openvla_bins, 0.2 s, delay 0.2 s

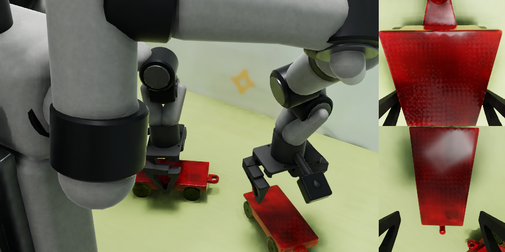R 166 116 1019, -1 77 64, -93 23 -30, 89. L -42 98 1147, 5 81 59, 10 -59 80, 88. Camera 792, 0 -81 -59

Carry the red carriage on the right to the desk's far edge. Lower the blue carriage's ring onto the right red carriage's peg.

128 128 128 128 128 128 254 127 114 116 127 124 126 255
